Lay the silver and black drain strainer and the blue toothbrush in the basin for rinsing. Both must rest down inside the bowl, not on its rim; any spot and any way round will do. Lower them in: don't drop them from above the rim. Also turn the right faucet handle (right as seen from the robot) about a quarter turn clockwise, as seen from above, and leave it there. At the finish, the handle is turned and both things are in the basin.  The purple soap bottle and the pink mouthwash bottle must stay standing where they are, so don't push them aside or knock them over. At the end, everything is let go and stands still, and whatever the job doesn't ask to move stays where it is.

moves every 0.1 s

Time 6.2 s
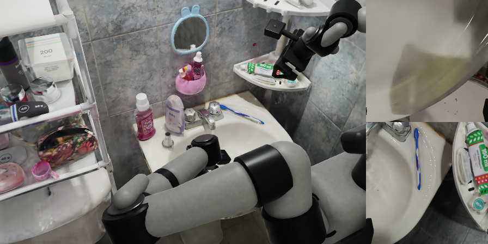C546 R568637440475582551551466579089e643574370 L507708383500600501542501409089e480621311

R497510503499500499466 L497496507501508503460
R495521506498500498466 L492491512501515506460
R493528509497500498480 L490488516502518507475
R494531510496500498500e477498510 L489487517502518507500
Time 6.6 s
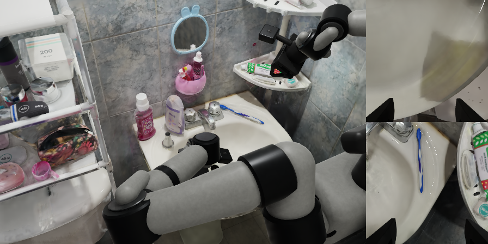C546 R566643443476583550551467580054e639575374 L505705388493600505522506403048e481618311

R494532510497501497500e474497508 L489489516502518507500e505483504
R490529507497500497500 L489490516502518508500e505483505
R486527507497499499500 L488486520503518508500
R492532509496500498500 L488486521503518508500
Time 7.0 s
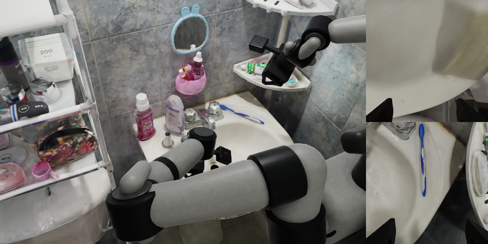C546 R563652446478585548550468580054e631575378 L503702393487599509497509400049e482613312

R492532508496500497500e475505515 L488490517502517507500
R492532509497500497500e474505513 L489490518502517507500
R491532507496500498500 L488490518502518508500
R489532507496500499500 L489491518503518508500
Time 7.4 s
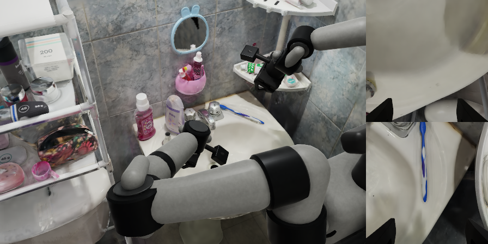C546 R560665452482587545549468581054e622578385 L500698401481597518467510406049e483612314

R491534506495500498500 L488492518503517508500
R491533507496500498500 L488491520503517507500
R492532507496500498500 L489491521503518507500
R491533507496499498500 L489492520503518507500
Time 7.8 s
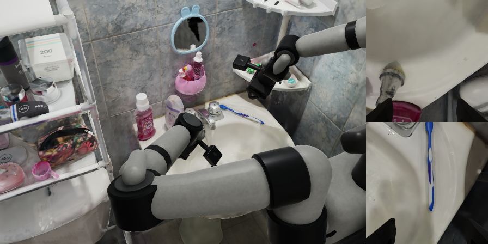C546 R557676456484590542549471582054e615584392 L497696409478594527442509419049e483612316

R491532508496499498500 L489493520502518507500
R490530505496499498500e480517513 L489494519502516507500
R493520502e485511507 L492495513502510505500
R494517500 L494496510502509504500
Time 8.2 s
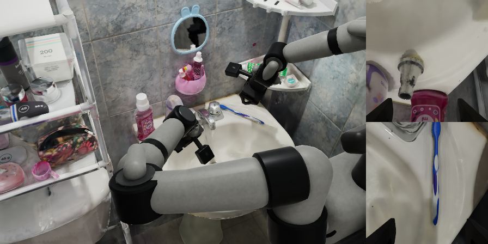C546 R553685458486591539547471583054e609590397 L495695415478592533426506433049e483612319

R496517502498501499500 L492495512502511505500
R499518503497501499500 L491495513502510505500
R498515499497500499500 L493496509501506503500
R499511499 L494497507501505503500
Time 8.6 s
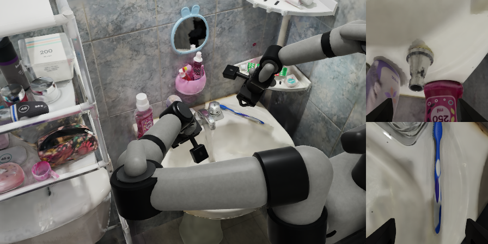C546 R552689460486591538548473583054e607593399 L493694419478590538418504443049e483613321

R499510499 L493497507501506503500
R499510499 L494497507501505503500
R499509499 L493497507501504503500
R500508500498500499500 L494497506501505502500
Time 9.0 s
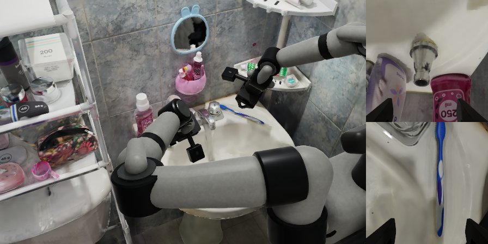C546 R552691461487592538548473583054e606594400 L493694421479589541413502450049e483613323

R500508500 L494497506501504502500
R500509499 L494498505501504503500
R500508497 L495498504501502502500
R500505498 L495498502
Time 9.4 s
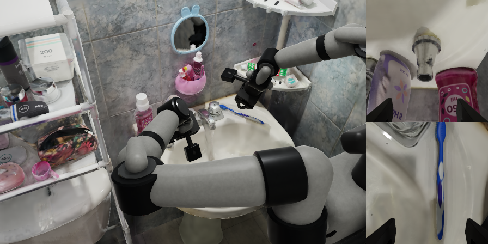C546 R552692461487592537548473583054e605595400 L492693423479588543411501455049e483613324

R501504498 L495498501
R501504498 L495498501
R501504498 L495499501
R501504498 L497499500
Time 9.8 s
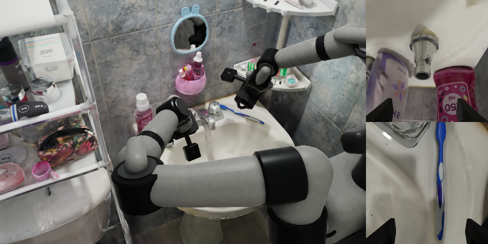C546 R551692461487592537548473583054e605596400 L491693423478588543411500454049e483613324

R501503498
R501502499
hold
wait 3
R502514504500500502479 L496508508500500500491
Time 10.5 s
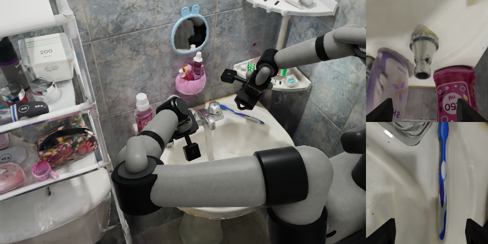C546 R552694461487592536548474584049e605597401 L490693423478588543411500454047e483614324

R505528509500500504479 L493516515500500500491
R507529507499500504489 L496516514499501499495
R507529507499500504500 L500521511
R505528512500500505500 L496523515
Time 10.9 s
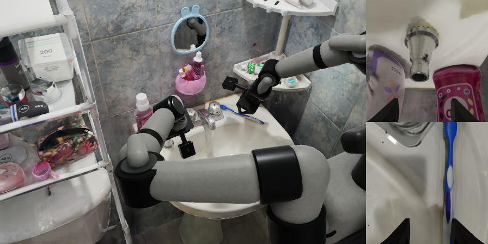C546 R553705464481592535548477585032e606603404 L487698430478587543411500454040e483618330

R508533513500501505500 L495526517
R508533511499501504500 L498527513
R505529511499500504500 L499525511
R502521512500500503493 L499522508
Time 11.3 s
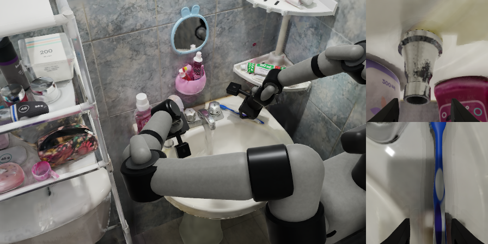C546 R556717470477591535550480584030e606612408 L484707435478587543411500454040e484624336

R500517509500500501493 L500519506
R497509504500500501471 L501511503500500499460
R497502501500500501475e503505502 L502505500500500499460
R500498503502500501489e504503502 L501502500500500500476
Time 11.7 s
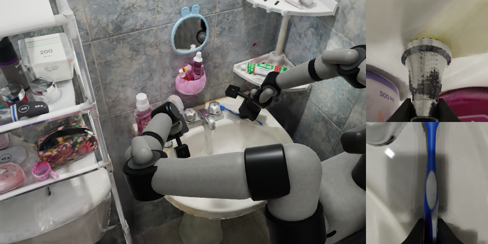C546 R555720470476591534549481585011e605615409 L484710437478588543411500455021e484627338

R501499501501501501490 L501503499500500500480
R503499500501501500490 L501503499499500500480
R502499501 L501503499499500499480
R504490497 L505493498
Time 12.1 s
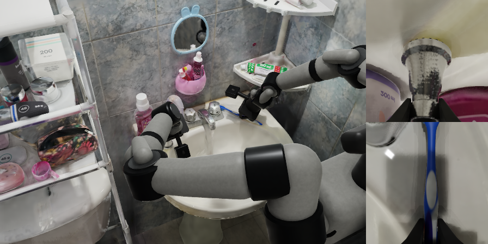C546 R555720470476591534550481585011e607614409 L485710437478588543411500455020e484626338

R506481492 L506483496
R507471483 L518474491
R508466477 L524468488
R506477488 L516480492
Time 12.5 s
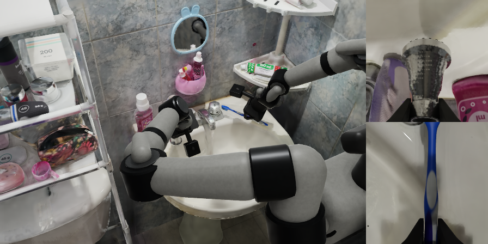C546 R557711461476591533549482585011e612606407 L493702434480588543410501456020e484622335

R504488502 L503492498
R503497505 L495499499
R502498503 L497500499
R502498502 L497500499
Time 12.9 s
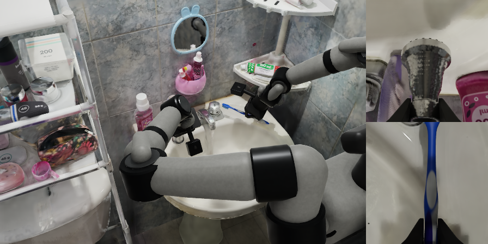C546 R558709461476591534549481585011e613604406 L494700434480588543410501456020e484621334

R502498503 L497500499
R501499502 L498500499
hold
hold
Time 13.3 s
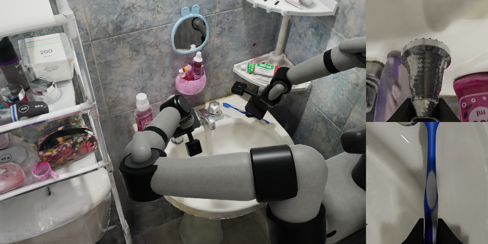C546 R558709462476591535550481584011e613604406 L493701433480588543410501456020e483621334

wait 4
R498500485500494498490
R496501471500489497490
R495501473500490498490
R494502476500490498490
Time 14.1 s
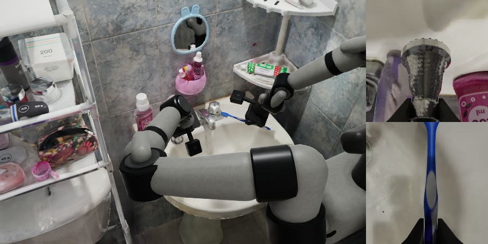C546 R557710452474591531540480590011e613601404 L493701433479588543410501456020e484621334

R495504472501488497490
R494507464500487497490e504498499 L501500500
R493513466500485497490e503505503 L502501499
R493519470500484497490 L503501499
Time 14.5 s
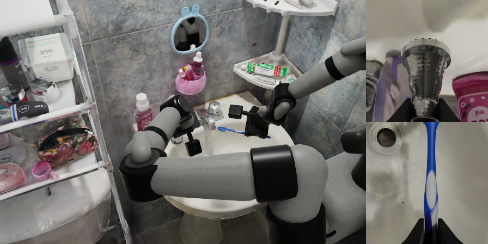C546 R555713440472592528521478595011e613601404 L493701433479588542411500455020e483621334

R497518477499488497490 L502501499
R495523479499486497490 L504501499
R492528480499481497490 L505501499
R494536480498479495490e493526510 L506502498
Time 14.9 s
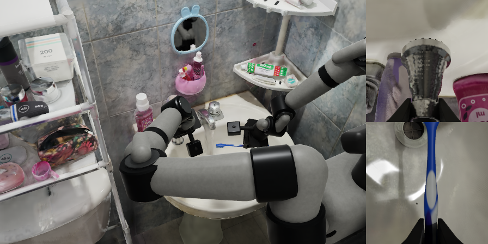C546 R553722433471593522498476597011e610606406 L494701433479588543411500455020e483621334

R494536484499480495490e495530511 L506503498
R495537485498481496490 L507503497499500499490
R497537487499481495490 L508504497
R495537486499480495490 L509504497
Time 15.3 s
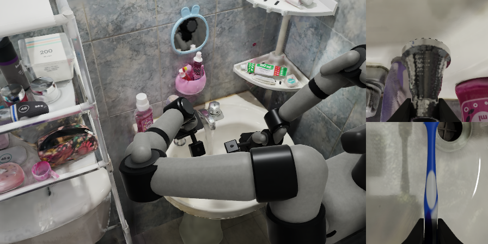C546 R552736430473595515471477593011e607616409 L496702432479588542411500455020e483621334

R492537484498480496490e493532505 L510505497500501498490
R493531486498483497490e499530505 L511505497
R497527488498487497490 L510506496
R502515495500493497522 L513510495498501498490
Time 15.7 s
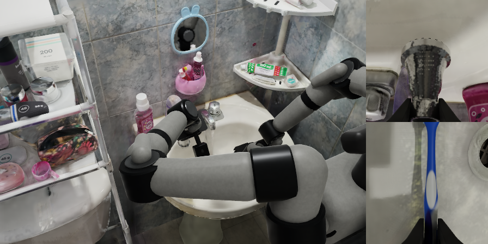C546 R551747427474596509451479585012e605625410 L499703431480588542411502455020e483621334

R500506496500497499522 L513512495
R499490505503493499517e509495502 L514513495499500498490
R502478514506488499500e513485501 L517514495499501497490
R504483515505494499500 L512509497
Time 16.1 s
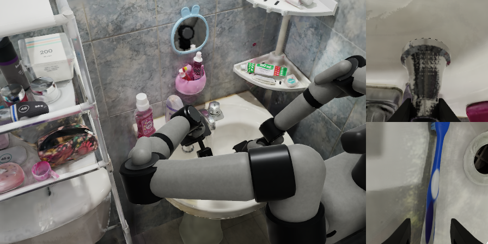C546 R550743429473596510443476578031e607623410 L502707429482590541411503454020e483623334

R507482520506494498535 L512508497
R507478517506489498535 L514510497499500499490
R503478516506490499521e512484499 L514511496
R503478519507491499500e514487499 L515520497499501497490
